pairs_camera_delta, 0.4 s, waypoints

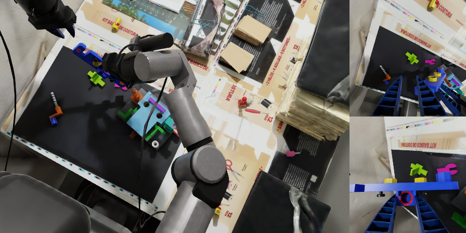R -222 -143 860, -66 -9 75, 63 47 62, 32. L -326 -245 815, 6 27 96, 100 -8 -4, 27. Camera 971, 0 -22 -98

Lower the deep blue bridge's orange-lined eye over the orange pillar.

R: position x=+25 y=-29 z=-7 rotation rx=-14.6 ry=-4.6 rz=+21.4 grip=-14 | L: position x=+0 y=+0 z=+0 rotation rx=+0.0 ry=+0.1 rz=+0.1 grip=+1
